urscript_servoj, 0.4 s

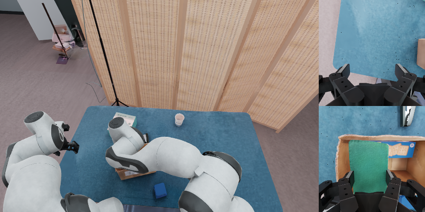R joints 38 10 15 -119 -3 128 -9, 351 203 206, 0 0 -100, 32 -95 0, 55. L joints 34 -26 6 -147 3 121 -21, 300 507 277, 0 0 -100, 23 -97 0, 85. Camera -48 -10 1129, 65 4 -76, 8 -100 1
servoj([0.6604, 0.1717, 0.2607, -2.0783, -0.0555, 2.2415, -0.1563]) # right
rq_move(90) # right
servoj([0.5906, -0.4552, 0.1083, -2.5658, 0.0596, 2.1086, -0.3608]) # left
rq_move(1) # left

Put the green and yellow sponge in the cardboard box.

servoj([0.6721, 0.2579, 0.2519, -2.1367, -0.0914, 2.3838, -0.1081]) # right
rq_move(209) # right
